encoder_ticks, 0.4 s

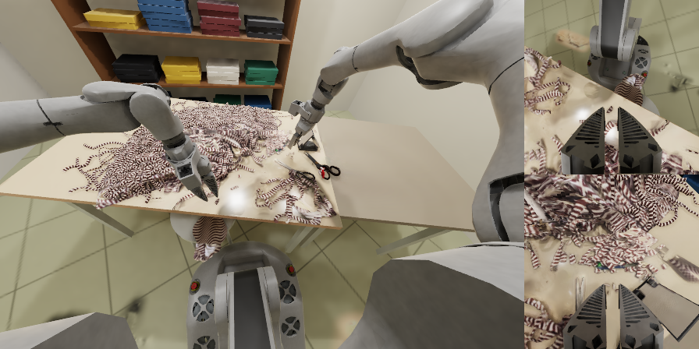R joints 59 -25 -152 -58 98 -38 37, 644 -284 64, 15 14 -98, 66 -75 0, 29. L joints -19 62 81 -119 6 -20 -78, 373 108 74, -10 -21 -97, -25 95 -18, 30. Base. Head -10 51. Camera 47 13 592, 61 -16 -77, -15 -98 9
2720,1763,315,1391,3159,1618,2464,29,1834,2753,2974,692,2114,1817,1157,30,0,0,2048,1931,2633

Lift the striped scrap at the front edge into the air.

2720,1763,315,1391,3159,1618,2464,31,1753,2684,3063,717,2176,1706,1157,30,0,0,2048,1931,2633
